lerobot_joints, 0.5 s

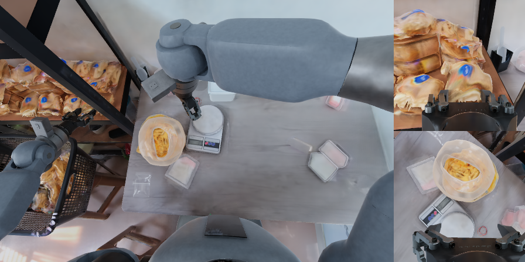R joints -112 -83 96 88 51 -28 -60, 437 121 298, 11 16 -98, 79 59 18, 100. L joints 142 -11 -91 -95 -80 12 10, 506 559 150, 82 -8 -57, -10 -99 -1, 57. Camera 155 11 873, 33 11 -94, 4 -99 -10
{"right_j1.pos": -111.5, "right_j2.pos": -83.3, "right_j3.pos": 95.9, "right_j4.pos": 88.4, "right_j5.pos": 51.2, "right_j6.pos": -28.0, "right_j7.pos": -60.1, "right_grip.pos": 97, "left_j1.pos": 142.0, "left_j2.pos": -11.1, "left_j3.pos": -91.2, "left_j4.pos": -94.9, "left_j5.pos": -80.4, "left_j6.pos": 12.2, "left_j7.pos": 10.0, "left_grip.pos": 55}

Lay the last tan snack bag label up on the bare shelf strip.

{"right_j1.pos": -111.3, "right_j2.pos": -83.4, "right_j3.pos": 95.6, "right_j4.pos": 88.4, "right_j5.pos": 51.3, "right_j6.pos": -27.9, "right_j7.pos": -60.0, "right_grip.pos": 97, "left_j1.pos": 143.7, "left_j2.pos": -6.5, "left_j3.pos": -86.7, "left_j4.pos": -92.1, "left_j5.pos": -83.2, "left_j6.pos": 6.4, "left_j7.pos": 8.5, "left_grip.pos": 72}
